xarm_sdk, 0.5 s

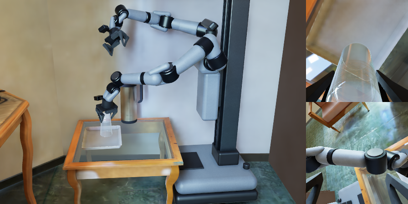R 494 41 535, -11 81 -58, 76 -31 -58, 89. L 571 82 158, 13 -21 -97, -85 -53 0, 55. Camera 493 1797 880, -10 -93 -34, -99 11 0
right.set_servo_cartesian([494.0, 41.4, 535.2, -135.3, -35.1, 37.9])
right.set_gripper_position(841)
left.set_servo_cartesian([571.3, 82.1, 158.1, 179.8, -14.5, -57.8])
left.set_gripper_position(518)

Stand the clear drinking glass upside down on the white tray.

right.set_servo_cartesian([493.9, 41.4, 535.1, -135.3, -35.1, 37.9])
right.set_gripper_position(850)
left.set_servo_cartesian([570.8, 79.5, 136.1, 179.8, -12.7, -57.4])
left.set_gripper_position(127)
